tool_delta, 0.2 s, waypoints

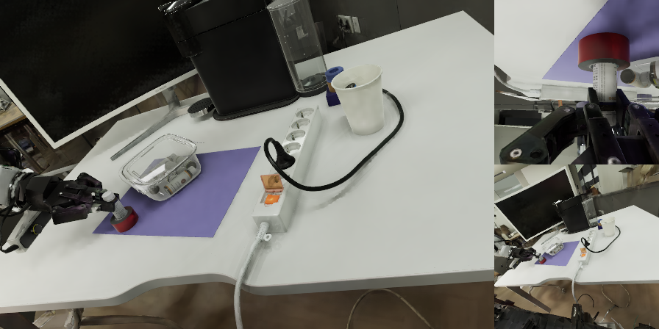R -423 311 526, 86 51 -5, 5 1 100, 22. Camera 374, -21 52 83, 93 38 0

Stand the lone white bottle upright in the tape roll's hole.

R505503502503494502478
